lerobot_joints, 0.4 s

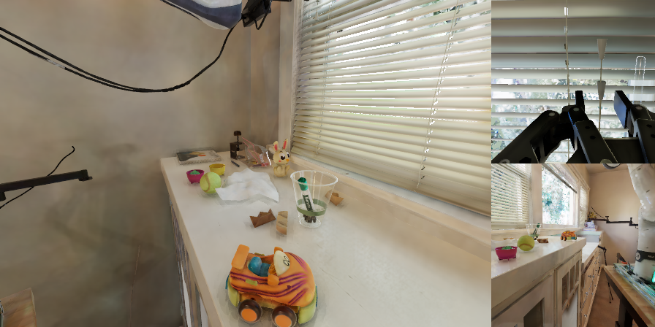R joints -19 19 26 -70 -83 151 76, 841 -31 548, 92 -38 -10, 39 92 0, 36. Camera 185 -462 281, 66 70 -28, 73 -69 -1
{"j1.pos": -19.5, "j2.pos": 18.8, "j3.pos": 25.9, "j4.pos": -69.9, "j5.pos": -83.1, "j6.pos": 151.3, "j7.pos": 76.0, "grip.pos": 41}

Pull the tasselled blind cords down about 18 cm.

{"j1.pos": -18.3, "j2.pos": 25.1, "j3.pos": 26.9, "j4.pos": -61.9, "j5.pos": -80.3, "j6.pos": 150.5, "j7.pos": 69.7, "grip.pos": 41}
